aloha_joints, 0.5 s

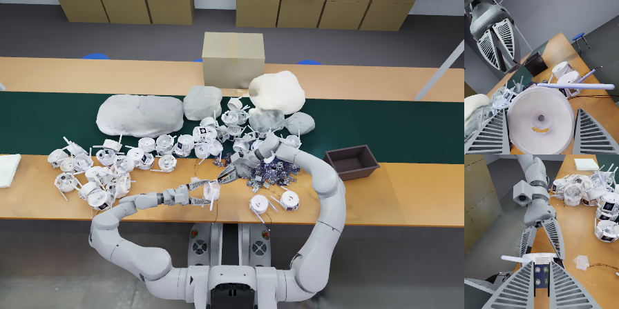R joints 26 -29 -136 -77 79 9 59, 502 57 240, -21 72 -66, 97 26 -2, 21. L joints 11 67 125 -75 -31 -64 -12, 480 120 150, 29 -93 -24, -82 -12 -55, 104. Camera -92 16 1373, 55 -1 -83, 1 -100 2
[0.192, 1.176, 2.179, -1.309, -0.533, -1.120, -0.207, 0.87, 0.460, -0.511, -2.373, -1.338, 1.387, 0.158, 1.038, 0.17]

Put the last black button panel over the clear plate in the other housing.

[0.192, 1.176, 2.179, -1.309, -0.533, -1.120, -0.207, 0.53, 0.445, -0.492, -2.368, -1.352, 1.383, 0.167, 0.997, 0.14]
